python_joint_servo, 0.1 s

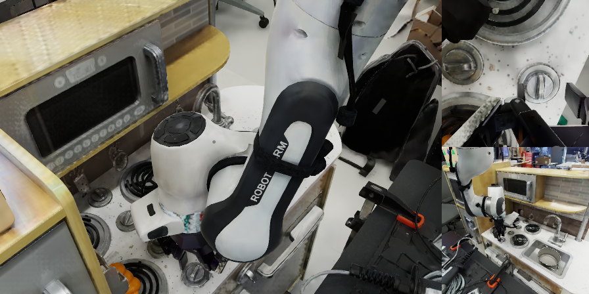R joints -1 56 11 -110 -32 161 -73, 540 132 96, -3 -1 -100, -95 -32 3, 50. Camera 241 400 804, 47 -53 -70, -75 -67 0
arm.servo_j([-0.023, 0.970, 0.195, -1.926, -0.553, 2.814, -1.273])
arm.gripper.move(0.050)

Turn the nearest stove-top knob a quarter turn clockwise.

arm.servo_j([-0.003, 0.976, 0.172, -1.927, -0.557, 2.852, -1.235])
